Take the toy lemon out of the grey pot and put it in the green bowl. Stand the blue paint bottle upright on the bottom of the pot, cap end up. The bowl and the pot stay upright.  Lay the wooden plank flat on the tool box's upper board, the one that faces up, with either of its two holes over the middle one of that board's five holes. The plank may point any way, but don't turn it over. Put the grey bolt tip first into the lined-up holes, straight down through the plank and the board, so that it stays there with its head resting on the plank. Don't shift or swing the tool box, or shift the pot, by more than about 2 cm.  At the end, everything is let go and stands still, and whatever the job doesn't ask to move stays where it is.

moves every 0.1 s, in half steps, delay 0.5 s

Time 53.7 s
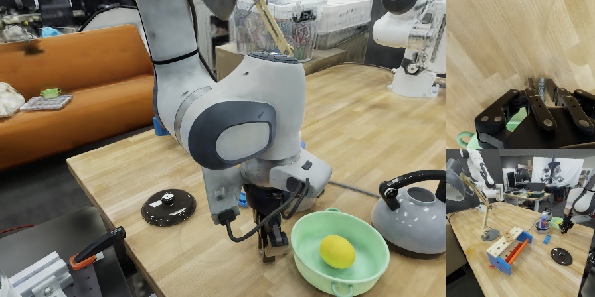C529 R513608348499600500485500599028e463446323

hold
hold
hold
R498500500500504500472
R498500500500504500472
R498500500500502500475
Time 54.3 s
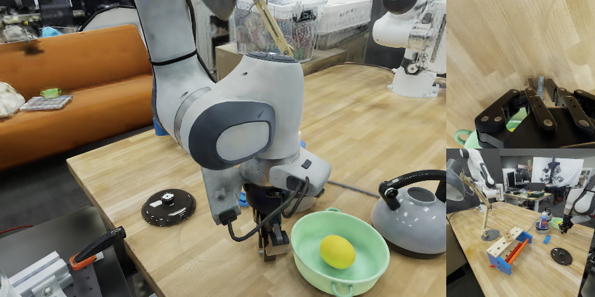C529 R514608349500600500483501599028e463446323

R498500500500500500485
R498500500500500502491
R498500500500500502491
R498500500500500500491
hold
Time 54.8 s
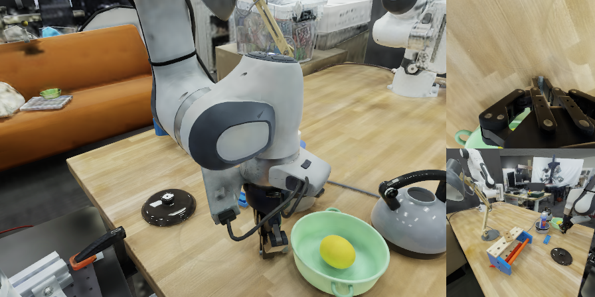C529 R514608349500600499485501599010e463446324

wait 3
R496496500
R494494501
R484490504
R476484505
R461480509
R445474512
R425474517
R416474520
R433474514
R437476511
R445478508
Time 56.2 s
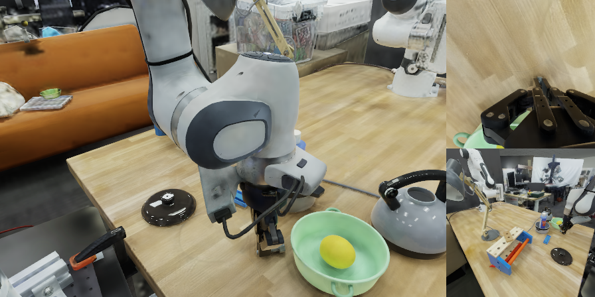C529 R510608350500600499485501599010e462445324

R449482508
R453484508
R460486507
R468488506
R474488503
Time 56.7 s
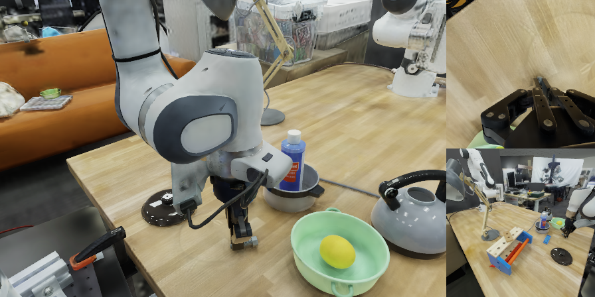C529 R498608353499600499484501599010e457443326

R480490502
R482492502
R484494500
R488494499
R490496499
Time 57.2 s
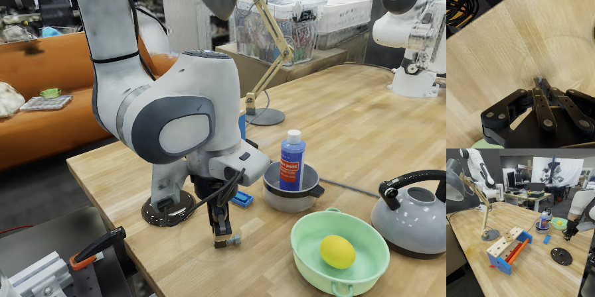C529 R491608355499600499484501599010e455442328

R494496497
R494496497
R494496497
R496496496
R496496496
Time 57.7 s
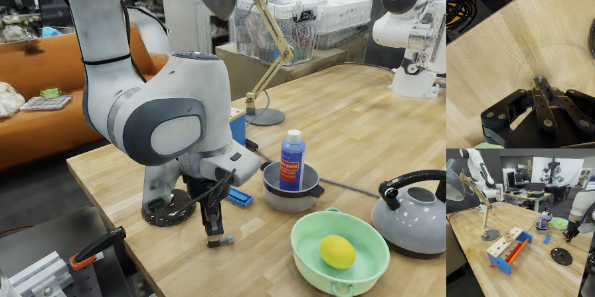C529 R489608356500600499484501599010e454442329

R496496496
R496496496
R496496496
R496496496
R498496496
R500496498
R502496498
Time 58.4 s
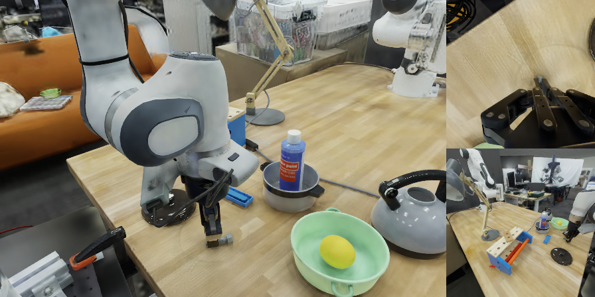C529 R488608356500600499484501599010e454442329

R502496500
R504496502
R504496502
R504496502
hold
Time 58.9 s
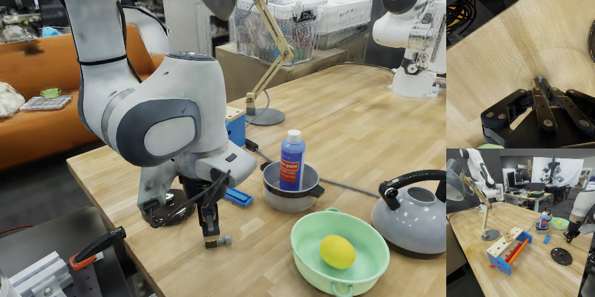C529 R487608355500600499485501599010e453442329

hold
hold
hold
hold
R500502498500500502531
R500502498500500502531
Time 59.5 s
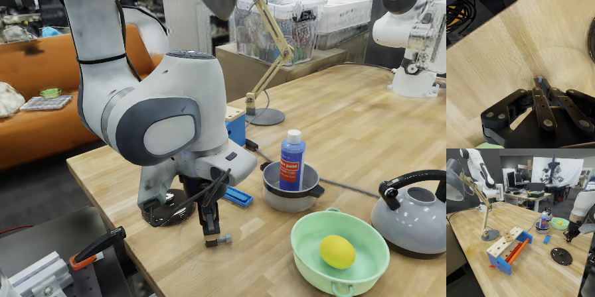C529 R488608356501600500485500599010e453442329

R500500500500502502530
R500500500500502502520
R500500502502500500511
hold
hold
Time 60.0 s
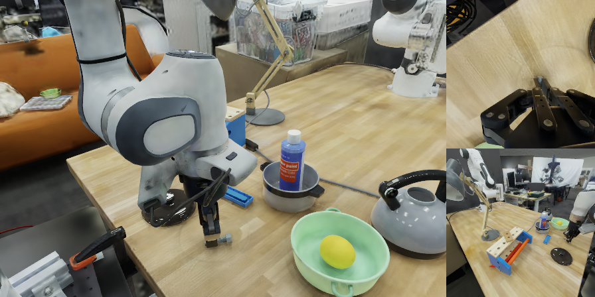C529 R488608355500600499485501599020e453442329

hold
hold
hold
hold
hold
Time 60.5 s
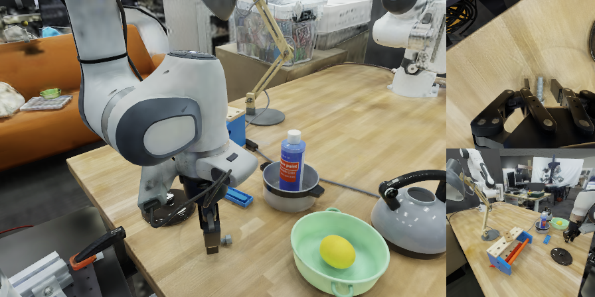C529 R488608355500600500485500599041e453442328

hold
R500492500500500502500
R500482498
R500462498497502512500
R500446496495502525500
R510432499493500541506
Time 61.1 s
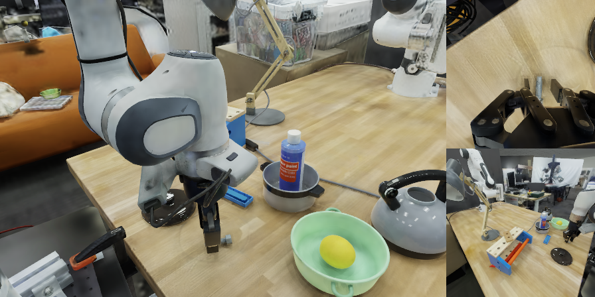C529 R488608356500600500485500599041e453441328

R522426501490500555506
R539436510490500568500
R548450519491502578500
R557476526491502580500
R562504529491502580500
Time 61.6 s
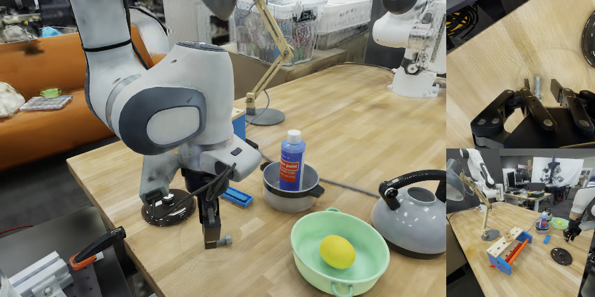C529 R487603355490600498485500599042e452440323

R555536526492502567500
R549556523493504557500
R534562516493502541500
R521556510493502527500
R515540506494500515500
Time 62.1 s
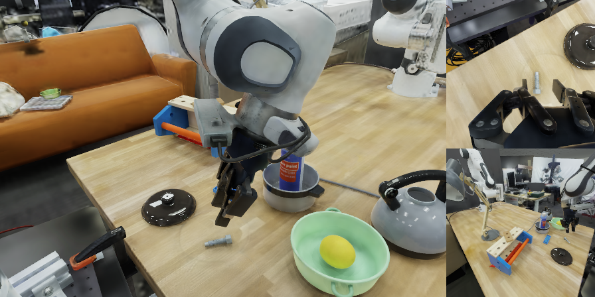C529 R494588355450586492485500599047e458442319

R508524501495500509500
R506514497495498507500
R504510496495498505500
R502510496495500505500
R501512494495500505500
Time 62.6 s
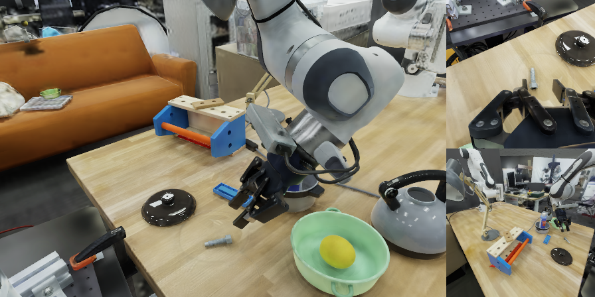C529 R500595358432573492486498599047e475456321

R501514494495500505500
R502514496494500503500
R502510498
R500506500
hold
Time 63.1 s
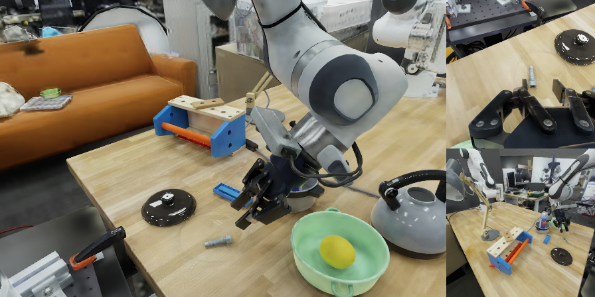C529 R500595358431572492486498599047e477458322

R500496500
R500494500
R500496498
R500496496
R500496496
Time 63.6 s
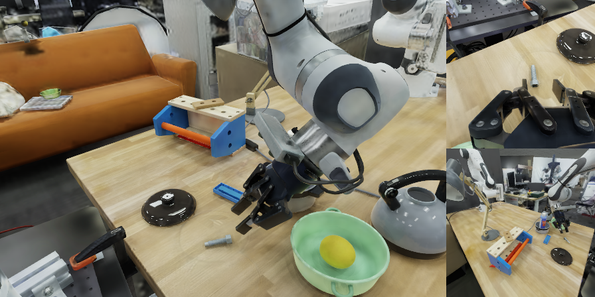C529 R500597358429570491486499599047e479460323

R498496498
R498496498
R498496500
R498496500
R498496500
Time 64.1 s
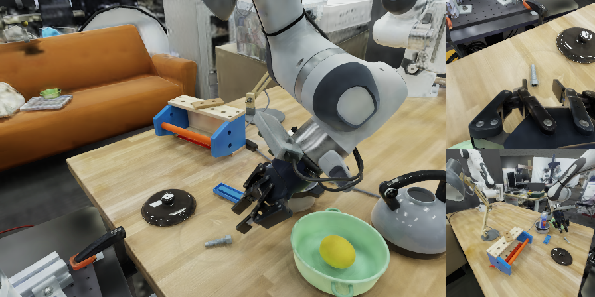C529 R500597358430570490486500599047e479460323

R498496498
R496498498
R496498498
R496500498
R496500498
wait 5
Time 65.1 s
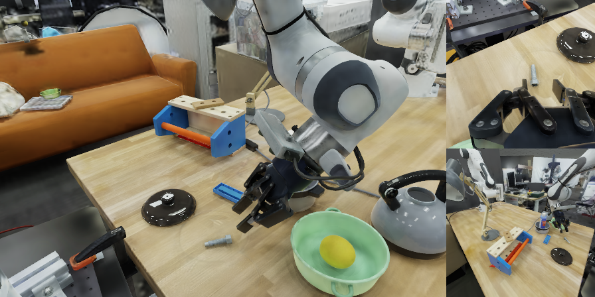C529 R501597358430570490486500599047e479460323

hold
R498506500
R494510499
R486522498
R479532496
R484530498
R484532500
R488532501
R490534503
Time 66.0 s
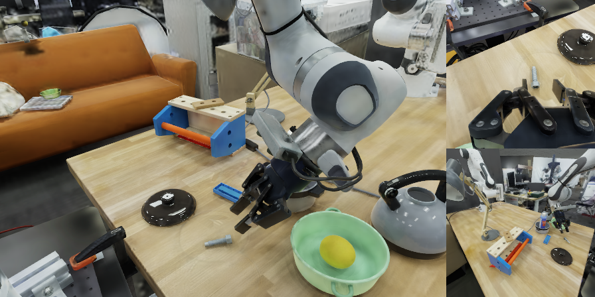C529 R499597357429570490486500599047e478460323

R493534505502498498500
R495534507
R497536508
R497538508
R499536508
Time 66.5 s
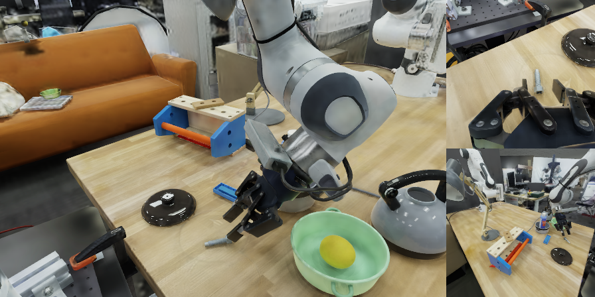C529 R496600355429570490486501599047e478460323

R501534508
R503528508
R505524507
R505522507
R505520507
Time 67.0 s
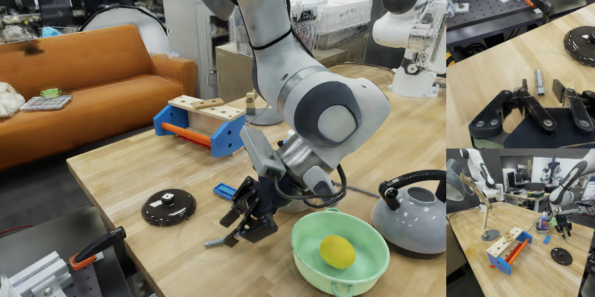C529 R494603355430570490487501599047e479460323

R505518507
R505514505
R507508505
R508502503
R508500501
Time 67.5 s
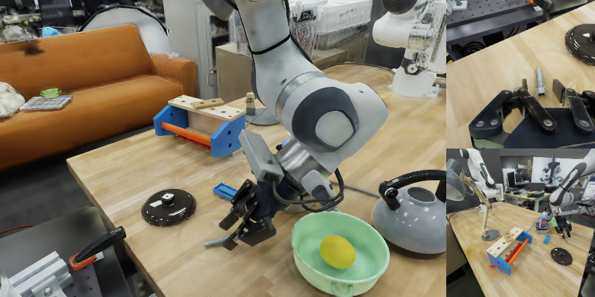C529 R494605355430571490487501599047e480461324

R504498500
R500496498
R498496496
R498496496
R498496496
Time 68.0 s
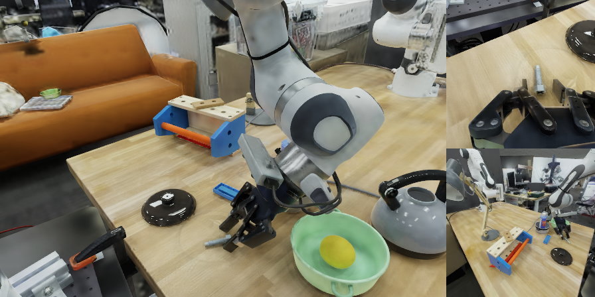C529 R494607357430571490485500599047e481463325

R498496496
R498496496
R498496496
hold
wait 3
R500498500500500500460
